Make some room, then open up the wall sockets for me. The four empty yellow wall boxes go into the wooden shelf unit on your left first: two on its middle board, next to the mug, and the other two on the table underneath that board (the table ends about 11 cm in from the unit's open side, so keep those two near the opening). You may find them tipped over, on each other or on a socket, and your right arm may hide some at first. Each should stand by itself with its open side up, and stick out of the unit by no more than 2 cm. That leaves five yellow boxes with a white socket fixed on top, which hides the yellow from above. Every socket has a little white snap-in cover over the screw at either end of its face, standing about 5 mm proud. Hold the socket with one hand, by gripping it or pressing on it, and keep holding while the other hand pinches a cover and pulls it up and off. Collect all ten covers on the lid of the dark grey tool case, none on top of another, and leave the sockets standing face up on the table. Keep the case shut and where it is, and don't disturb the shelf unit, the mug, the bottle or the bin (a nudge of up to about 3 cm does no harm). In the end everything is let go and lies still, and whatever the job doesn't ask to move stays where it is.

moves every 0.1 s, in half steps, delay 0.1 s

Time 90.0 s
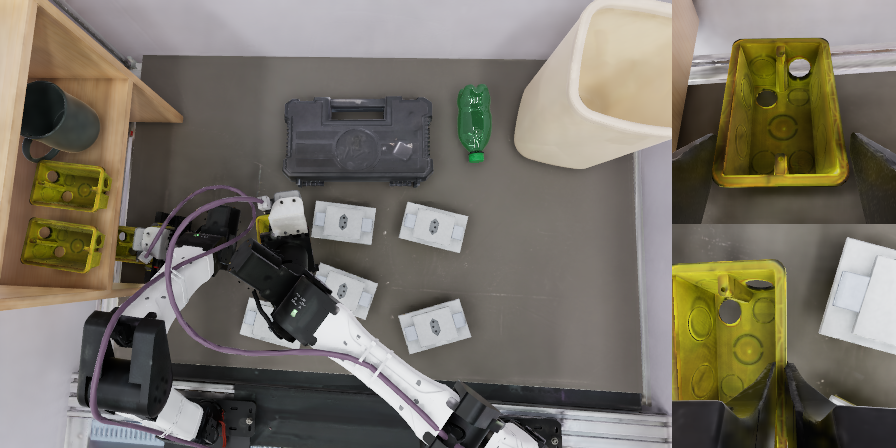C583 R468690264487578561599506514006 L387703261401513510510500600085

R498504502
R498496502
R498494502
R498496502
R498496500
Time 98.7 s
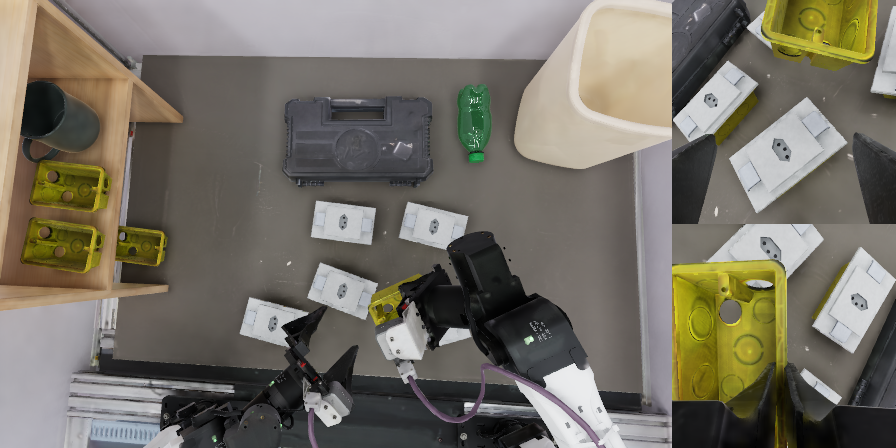C583 R517666241432573495458467585006 L494671226572522565557534425088

L537472496528526493500
L539472497528526493500
L531476497521522494500
L526474503522518492500
L521474506520514491500
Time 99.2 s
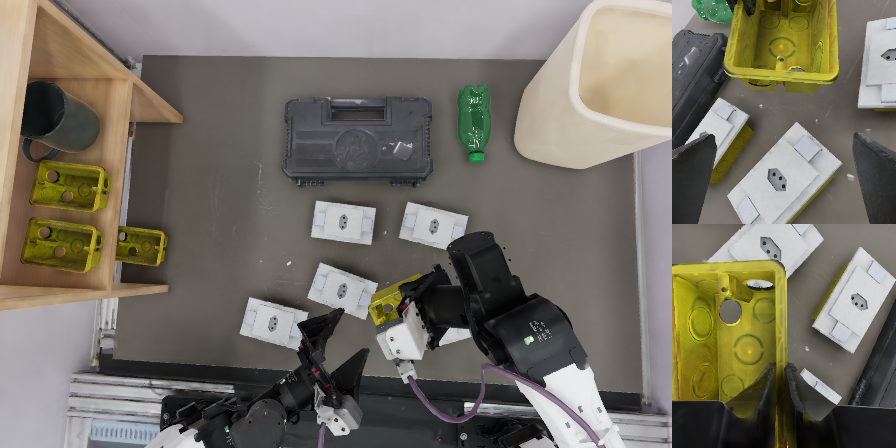C583 R517666241432573495458467585006 L499670224581515557547543423088

L521480506519514493500
L521482506519514493500
L521480508521516494500
L517482507518514493500
L511482504513510494500
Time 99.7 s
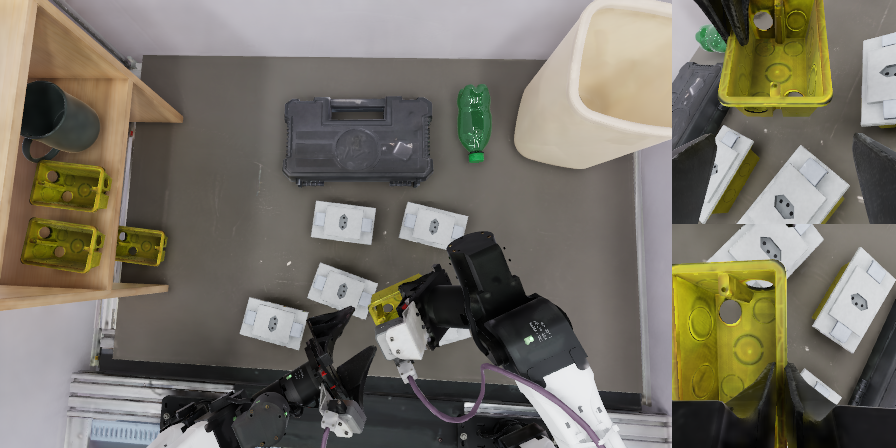C583 R517666241432573495458467585006 L503670225585509552541550424088

L506480501509506494500
L502482502507504493500
L502488502505502495500
L500492502
L499494504
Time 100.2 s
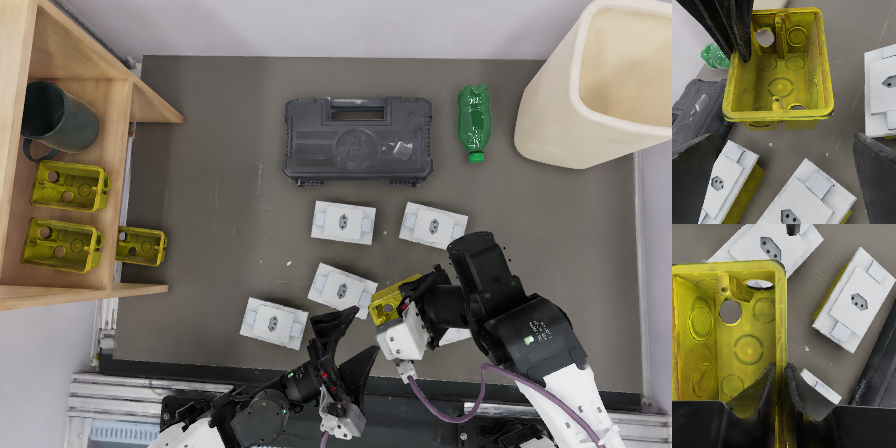C583 R517666241432573495458467585006 L504668225587505549540552425088

L499496504
hold
hold
hold
hold
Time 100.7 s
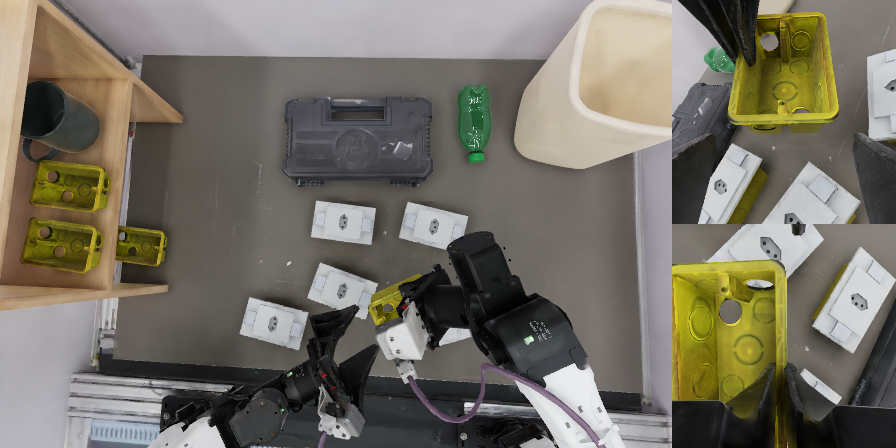C583 R517666241432573495458467585006 L504667225587503549540552425088

L517504507
L528506513497500504500
L532502516
L535482518
L535466518503500492500
L534468516503500492500
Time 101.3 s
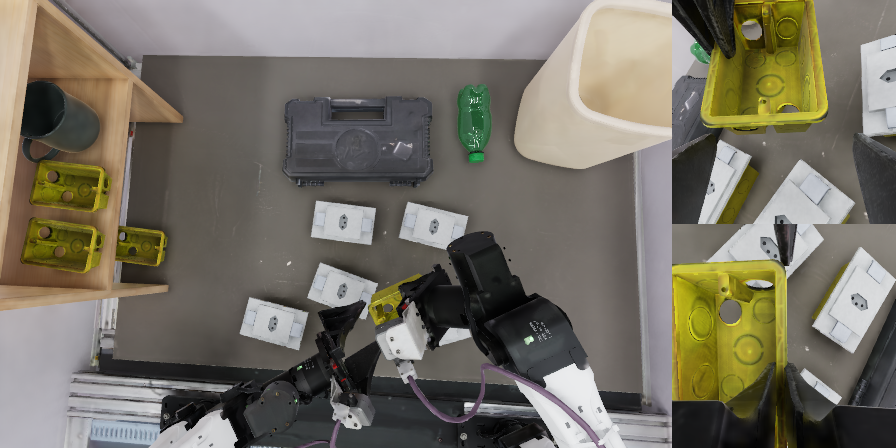C583 R517666241432573495458467585006 L507672227587509549538552424088

L524470512503500492500
L524466512502500490500
L526462513500500490500
L530460515498500489500
L531456518496502487500
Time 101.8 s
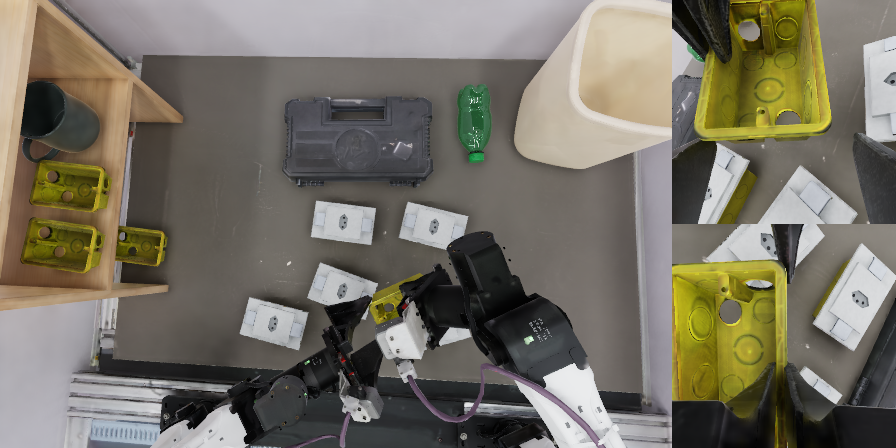C583 R517666242432574496459467585006 L510674229586511550538552423088

R496496497 L532454516496502487500
R495496495 L529452509499504486500
R495496495 L526454503500504488500
R497496495 L520458502500504488500
L516466501500502490500
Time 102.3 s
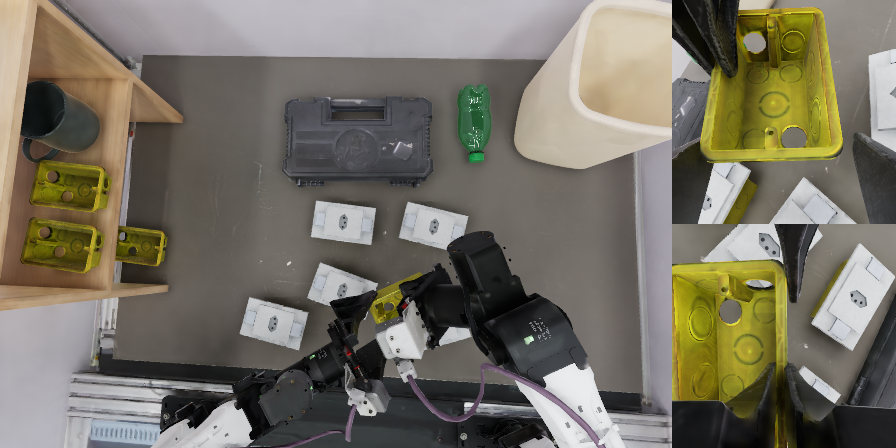C583 R517666242432573495459467585006 L512672231586510549538550423088

L514470500499502492500
L514470502499500492500
L512474502499500492500
L506484499
L503496496
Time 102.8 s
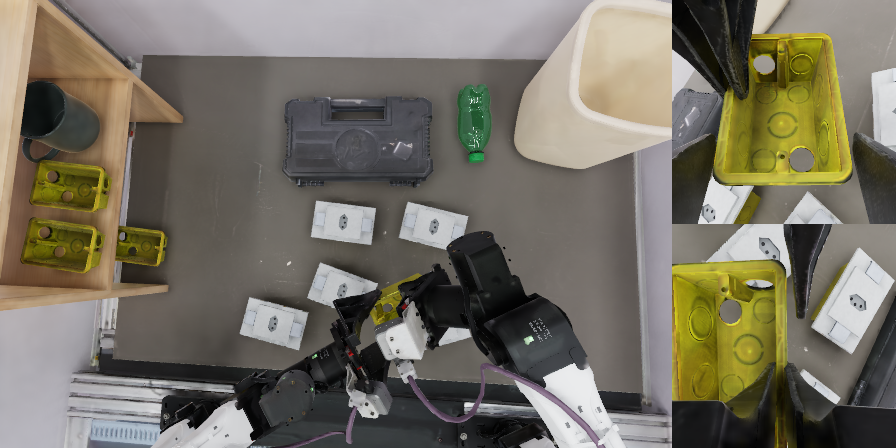C583 R517666241431572495459467585006 L514668232587507549540549422088

hold
hold
hold
hold
hold
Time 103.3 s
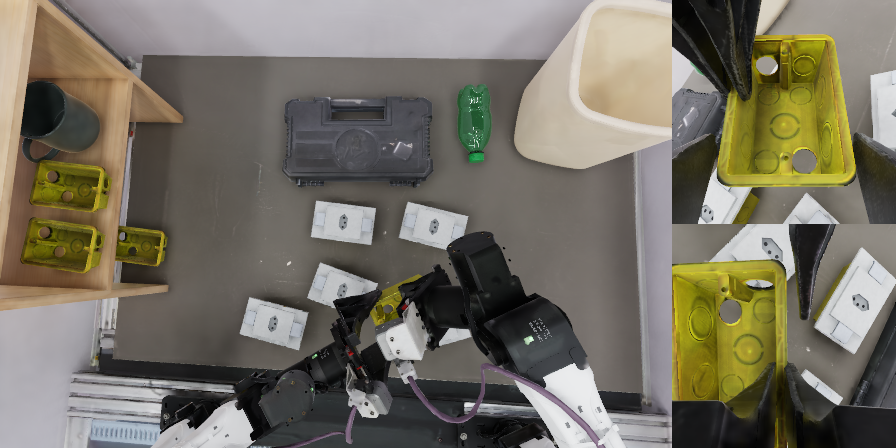C583 R517666241432573494458468585006 L514668232587507549540548422088

hold
L500498500502500500460
L500498500502500500460
L500498502502500500460
L497496504502500500460
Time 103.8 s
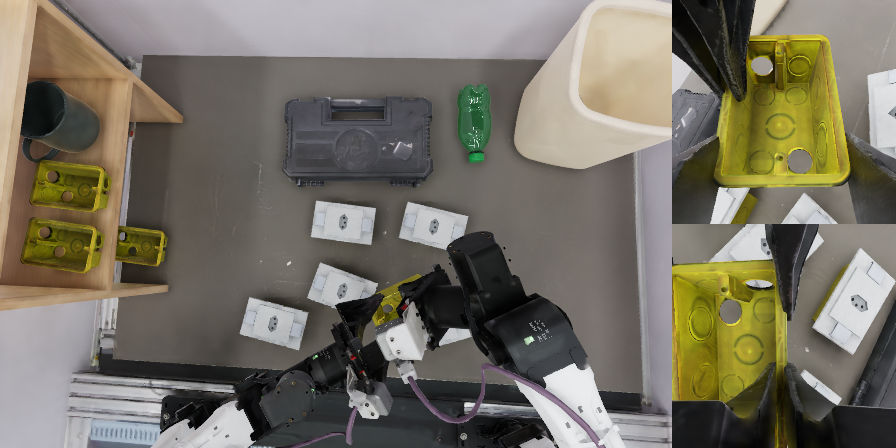C583 R517666241431572494458467585006 L514668231587507548540548422075

L497496504502500500460
L500498500502500500460
L500496500
hold
R500500502500500500529
R500500502500500500528
R500502500500500500525
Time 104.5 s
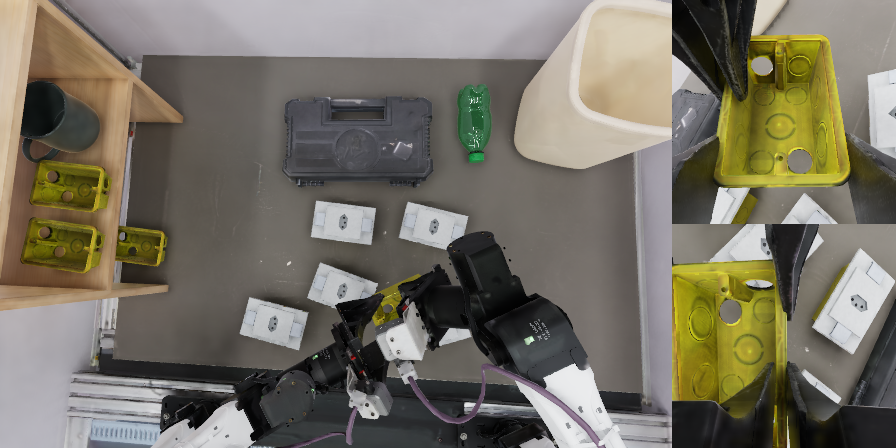C583 R517666241431572495458467585020 L514668231587507548540548422075

R500504500
R500506500
R500504500
R500504500
R517480497
R529460495
R538444493
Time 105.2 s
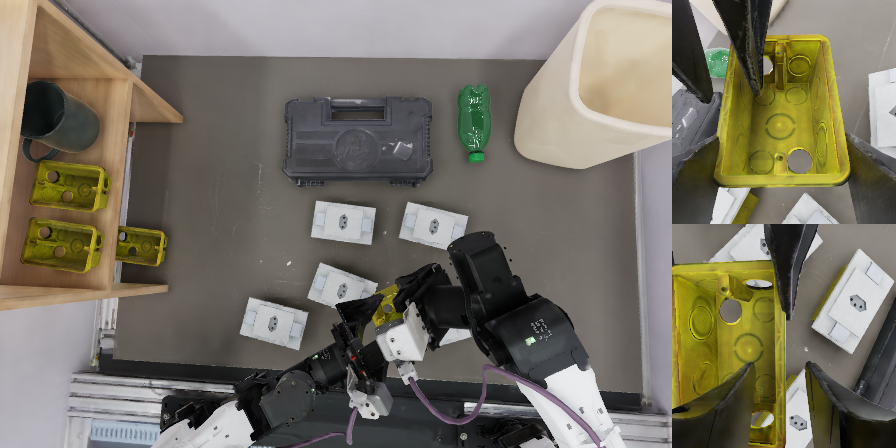C583 R517665241431573494458467585034 L514668231587507548539549422075

R534448494
R510472479493498505500
R491492470488496508500
R479500468486496512500
R477502471488496512500
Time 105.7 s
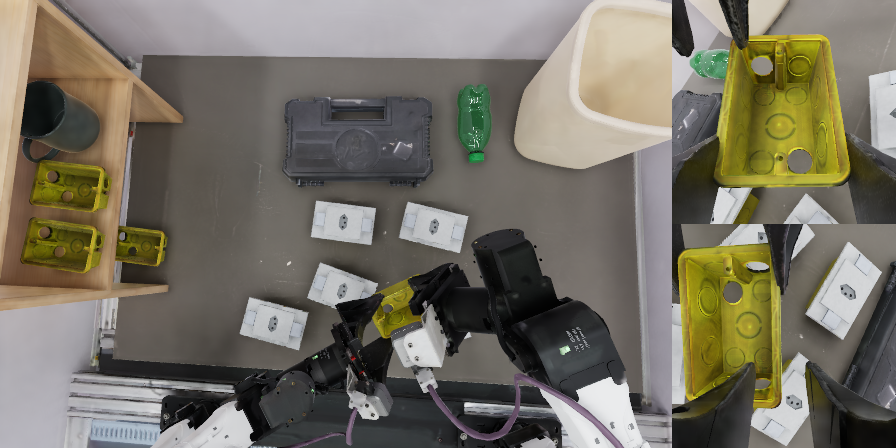C583 R521658241430572495459466585034 L514668231587507548540549422075

R477504471488496510500
R477506471488498510500
R476504475490498510500
R478504478490500510500
R479498482492500511500
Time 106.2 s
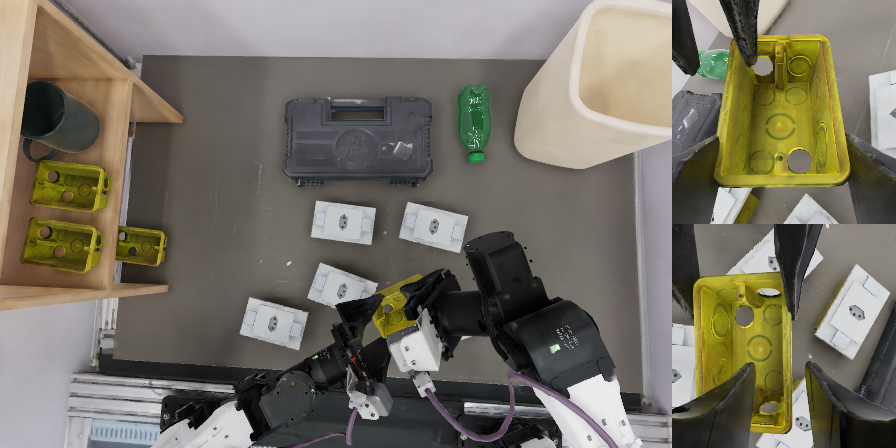C583 R518658238428568489459470586034 L514668231587507548540549422075

R484496485494500509500
R488496488497500508500
R492498490
R494498491
R494498491
